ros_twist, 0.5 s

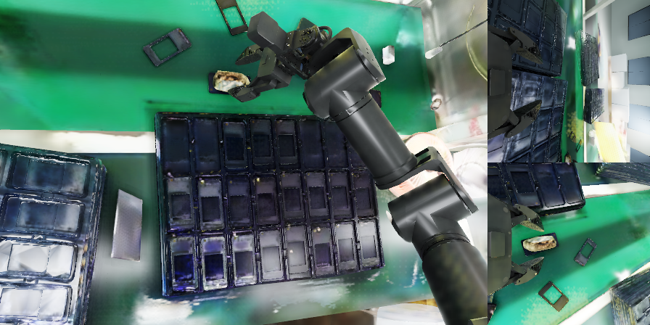R 559 -295 37, 25 32 -91, 79 -61 0, 70. L 482 448 219, 76 -30 -58, -37 -93 -1, 92. Camera 341 80 845, 3 -37 -93, -37 -87 33

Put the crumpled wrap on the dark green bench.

right_twist: {linear: {x: 0.000, y: -0.001, z: -0.020}, angular: {x: 0.00, y: -0.01, z: 0.01}}
right_gripper: {position: 0.029}
left_twist: {linear: {x: 0.000, y: 0.000, z: 0.000}, angular: {x: 0.00, y: 0.00, z: 0.00}}
left_gripper: {position: 0.092}
